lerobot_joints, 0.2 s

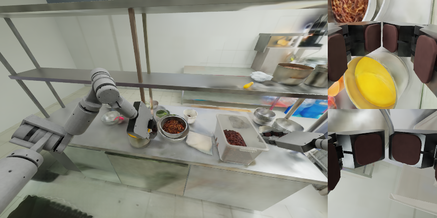R joints 105 -46 97 95 51 -64 -26, 623 -711 128, 76 11 -64, -30 94 -19, 4. L joints 5 82 132 88 -58 -111 -139, 566 64 220, 45 -26 -86, -85 15 -50, 14. Torso joints 351. Base. Camera 54 -1 769, 82 1 -58, 0 -100 -1
{"right_j1.pos": 105.5, "right_j2.pos": -46.4, "right_j3.pos": 96.8, "right_j4.pos": 95.5, "right_j5.pos": 51.5, "right_j6.pos": -64.2, "right_j7.pos": -26.1, "right_grip.pos": 4, "left_j1.pos": 4.8, "left_j2.pos": 82.0, "left_j3.pos": 132.4, "left_j4.pos": 87.7, "left_j5.pos": -58.3, "left_j6.pos": -111.4, "left_j7.pos": -139.5, "left_grip.pos": 14, "t1.pos": 351.4, "forward.pos": 0.0, "left.pos": 0.0, "turn_left.pos": 0.0}

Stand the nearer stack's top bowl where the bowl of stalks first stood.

{"right_j1.pos": 99.4, "right_j2.pos": -48.4, "right_j3.pos": 101.3, "right_j4.pos": 96.5, "right_j5.pos": 53.5, "right_j6.pos": -64.7, "right_j7.pos": -31.2, "right_grip.pos": 4, "left_j1.pos": 4.8, "left_j2.pos": 82.0, "left_j3.pos": 132.4, "left_j4.pos": 87.7, "left_j5.pos": -58.3, "left_j6.pos": -111.4, "left_j7.pos": -139.5, "left_grip.pos": 14, "t1.pos": 351.4, "forward.pos": 0.0, "left.pos": 0.0, "turn_left.pos": -0.2}
